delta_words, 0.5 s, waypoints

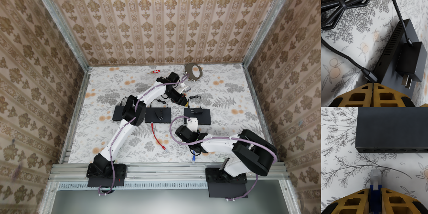R 135 945 386, 1 75 66, 100 3 -4, 12. L 131 941 559, 72 64 -28, 41 -71 -57, 0. Camera 975, -2 86 50, 100 3 0

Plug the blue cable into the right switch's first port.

R left 15 down 4 away 4 tipaway 2 cw 2 tipright 1 close 12 L down 5 near 2 tipnear 1 tipleft 1
